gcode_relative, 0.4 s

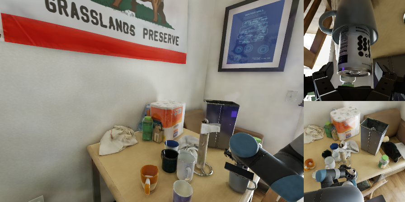R 339 -98 151, 13 -76 -64, 98 17 -1, 68. Camera 196 585 540, 76 -61 -20, -62 -78 4

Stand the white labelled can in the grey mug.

G91 G1 X-0.8 Y5.7 Z22.6 A0.0 B0.0 C0.0 S67.7
